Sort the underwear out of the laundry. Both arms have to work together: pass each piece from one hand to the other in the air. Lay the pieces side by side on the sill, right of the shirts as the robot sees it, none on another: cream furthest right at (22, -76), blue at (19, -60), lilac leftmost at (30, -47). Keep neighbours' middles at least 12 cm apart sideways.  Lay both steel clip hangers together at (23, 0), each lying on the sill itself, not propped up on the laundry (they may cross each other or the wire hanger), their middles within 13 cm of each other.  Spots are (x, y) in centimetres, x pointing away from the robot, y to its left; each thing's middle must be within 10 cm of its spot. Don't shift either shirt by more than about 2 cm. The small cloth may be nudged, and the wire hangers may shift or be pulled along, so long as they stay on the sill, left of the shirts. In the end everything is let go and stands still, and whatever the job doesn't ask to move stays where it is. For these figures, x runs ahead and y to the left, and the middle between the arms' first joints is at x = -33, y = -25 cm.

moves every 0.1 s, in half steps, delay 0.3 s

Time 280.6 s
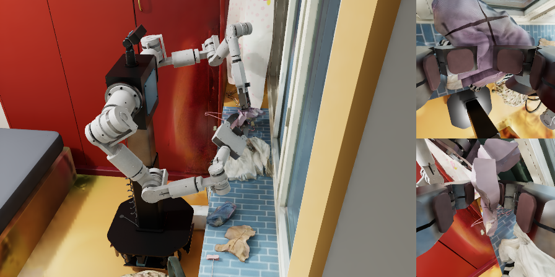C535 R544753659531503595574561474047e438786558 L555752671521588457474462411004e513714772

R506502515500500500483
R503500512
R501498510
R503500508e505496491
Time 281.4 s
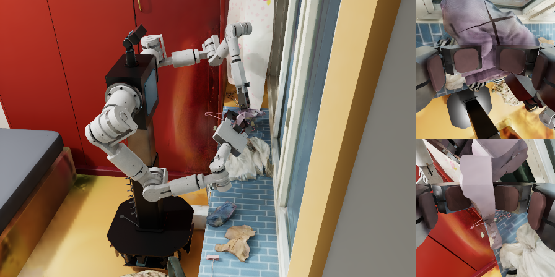C535 R545752665531502595575561474004e439786559 L554751670521587456473462412004e513714772

hold
hold
hold
hold
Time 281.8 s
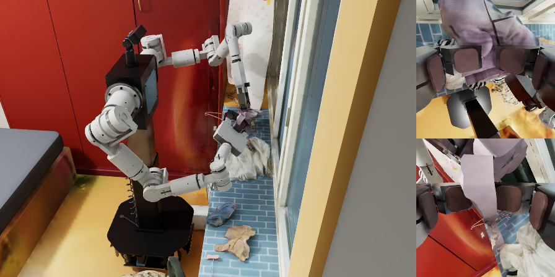C535 R546752665531502595575561474004e439785559 L554751670521587456473462412004e513714772

L500496504500500500522
L499492506500500500522
L498490504500500500531
L498490504500500500522
L497490506500500500530
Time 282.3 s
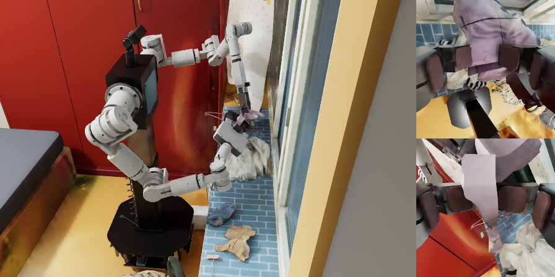C535 R546753664531503595575561474004e439785558 L555750671521587456474462411030e513713772

L497490506500500500524
L494466535500500500508
L489440564
R500500478501500512500 L489466571504480502500
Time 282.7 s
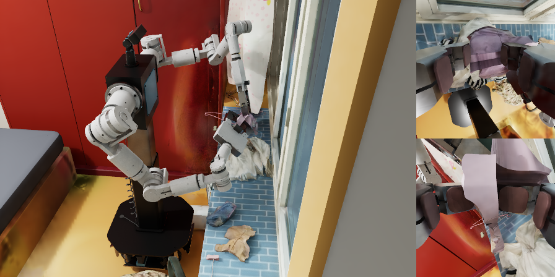C535 R546753664531503595575561474004e439785558 L554749673521588457474463411076e513711774

R499502454502502522500 L489502570509462505500
R502500421502504534500e503488435 L489528564513458507500
R501500399503506546500e508480419 L490542561515454506500
R502502389503506546500 L490546559515454506500
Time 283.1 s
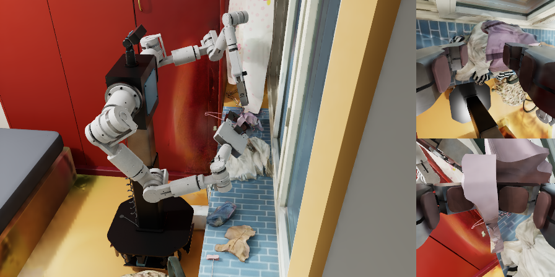C535 R546753660532504595569567474004e440784553 L551742687524590463488465407075e513707777

R502502389503506548500 L488546562515454508500
R504500387501508550500 L488546562515454508500
R504500387501506550500 L488546560515454508500
R509508392503506548500 L488548558515452508500
